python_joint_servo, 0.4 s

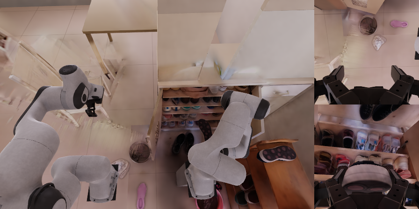R joints -28 64 -20 -145 132 103 -54, 229 -472 -194, 71 13 -70, -18 98 1, 74. L joints -1 -41 0 -154 1 113 45, 326 303 295, -2 0 -100, -100 2 2, 85. Camera -99 -42 1089, 48 -1 -87, -3 -100 -1
right.servo_j([-0.495, 1.110, -0.352, -2.538, 2.303, 1.789, -0.945])
right.gripper.move(0.074)
left.servo_j([-0.020, -0.709, 0.005, -2.687, 0.010, 1.965, 0.794])
left.gripper.move(0.085)

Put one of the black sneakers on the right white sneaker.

right.servo_j([-0.503, 1.255, -0.233, -2.380, 2.455, 1.820, -0.965])
right.gripper.move(0.042)
